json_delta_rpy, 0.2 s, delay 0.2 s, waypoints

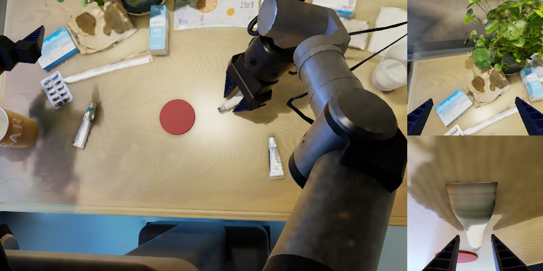R 342 -159 18, -24 40 -89, -86 -51 0, 39. L 436 229 264, 80 -10 -59, -13 -99 -1, 103. Camera 154 -207 846, 13 13 -98, 1 -99 -13

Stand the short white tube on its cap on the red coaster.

{"right": {"position": {"x": -2.0, "y": 0.4, "z": -5.3}, "rotation": {"roll": 0.0, "pitch": 0.0, "yaw": 0.5}, "grip": 0.33}}
